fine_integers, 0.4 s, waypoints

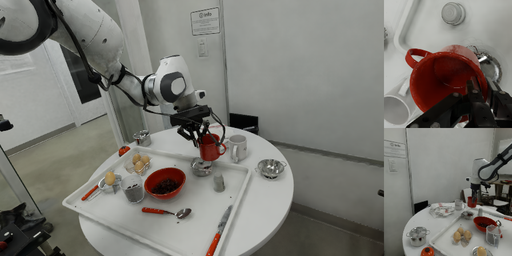R 726 -104 165, 9 -12 -99, -55 82 -16, 9. Camera 133 -518 585, 73 53 -43, 53 -84 -13
72643,-10442,16506,-9060,29430,-2280,907

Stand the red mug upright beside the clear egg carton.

70268,-3828,20416,-607,31307,-2429,34
